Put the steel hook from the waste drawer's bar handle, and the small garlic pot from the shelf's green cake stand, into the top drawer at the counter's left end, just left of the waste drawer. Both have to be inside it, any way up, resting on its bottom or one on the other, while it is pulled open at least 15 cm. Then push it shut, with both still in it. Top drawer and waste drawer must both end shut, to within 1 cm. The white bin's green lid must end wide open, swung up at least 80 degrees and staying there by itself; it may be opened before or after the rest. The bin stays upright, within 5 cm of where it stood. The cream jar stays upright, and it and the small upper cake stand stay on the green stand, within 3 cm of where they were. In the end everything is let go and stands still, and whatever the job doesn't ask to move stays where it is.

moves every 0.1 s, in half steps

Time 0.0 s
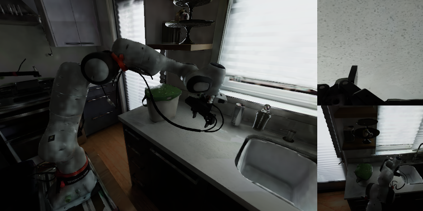C527 R560614410495598518446482582089e447525374

R478504500498500500460
R456506499498498500460
R426508498496498498460
R406506496494498495460
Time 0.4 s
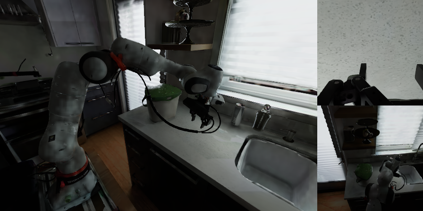C527 R556617410494598517446482582063e445524374

R392502494494498495468
R382500491494498495478
R380500489494498495487
R379502487493500493500
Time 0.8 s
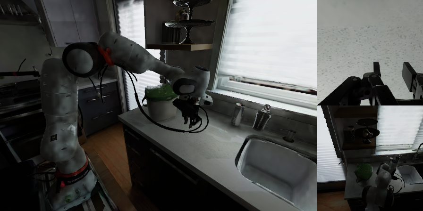C527 R542618410494599514444485581036e435517371

R409498488495500493500
R409500490495500493500
R406500492497500494500
R398504491495500493500
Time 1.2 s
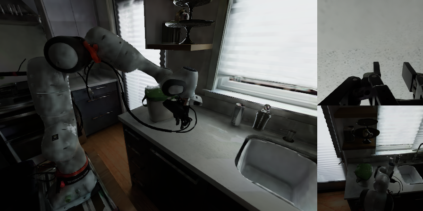C527 R530619410494599512442487581036e426512368

R420502493497500494500
R416500493497500494500
R412500493495500493500
R400502493495500493500
